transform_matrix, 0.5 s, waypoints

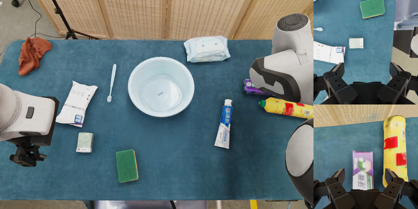R 611 -513 96, -4 -42 -90, -100 10 0, 76. L 323 250 300, -3 2 -100, -100 -1 3, 85. Camera 215 -31 826, 37 1 -93, 2 -100 0
right matrix: -0.088 -0.995 -0.043 0.611 -0.901 0.098 -0.424 -0.513 0.426 0.001 -0.905 0.096; gripper: 0.076
left matrix: 0.005 -1.000 -0.028 0.323 -1.000 -0.006 0.021 0.250 -0.021 0.028 -0.999 0.300; gripper: 0.085

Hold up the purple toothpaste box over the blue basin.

right matrix: -0.070 -0.997 -0.033 0.620 -0.903 0.078 -0.423 -0.483 0.425 0.000 -0.905 0.067; gripper: 0.066
